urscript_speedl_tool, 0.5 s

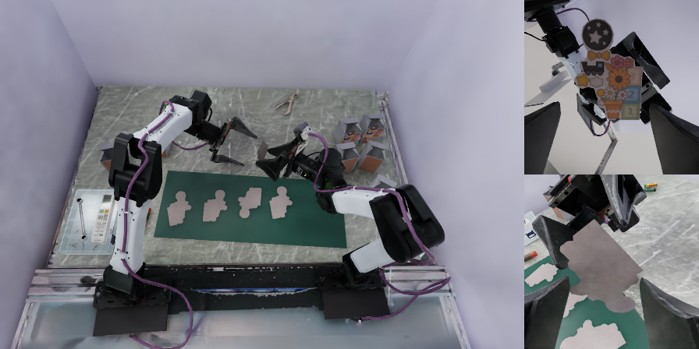R 60 774 492, -85 2 53, 51 28 81, 68. L 0 770 509, 89 38 -24, 40 -39 83, 87. Camera 952, 5 87 49, 100 -6 0

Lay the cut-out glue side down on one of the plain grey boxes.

speedl(in_tool([0.000, -0.001, 0.000, 0.00, 0.00, 0.00]), a=5) # right
rq_move(81) # right
speedl(in_tool([0.000, 0.000, 0.000, 0.01, 0.00, -0.01]), a=5) # left
rq_move(0) # left
